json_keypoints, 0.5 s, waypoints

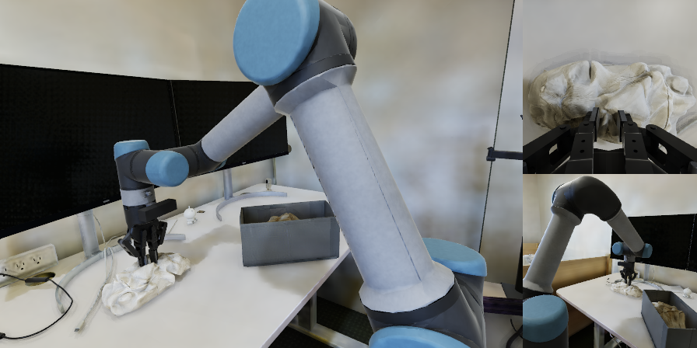R 633 52 76, -1 0 -100, 4 100 0, 20. Camera 54 494 441, 46 -86 -23, -89 -46 -5
{"arm": {"points": [633.7, 51.3, 195.8, 632.3, 31.6, 75.8, 633.9, 71.9, 75.9]}}

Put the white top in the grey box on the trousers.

{"arm": {"points": [622.8, 24.8, 261.5, 621.3, 14.6, 141.6, 623.6, 34.6, 141.5]}}
